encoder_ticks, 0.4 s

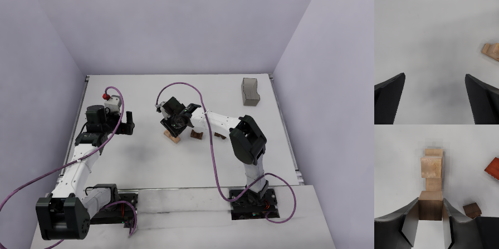R joints 48 115 89 -36 -1 1, 306 38 79, 30 36 -89, 74 -67 -2, 30. L joints -1 59 41 -18 13 4, 310 263 168, 78 -25 -57, -25 -96 8, 91. Camera -166 18 952, 51 -4 -86, -4 -100 3
2597,3359,3056,1641,2040,2056,30,2033,2724,2517,1846,2200,2089,91

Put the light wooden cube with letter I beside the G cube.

2601,3361,3056,1657,2053,2061,17,2033,2724,2517,1846,2200,2089,91
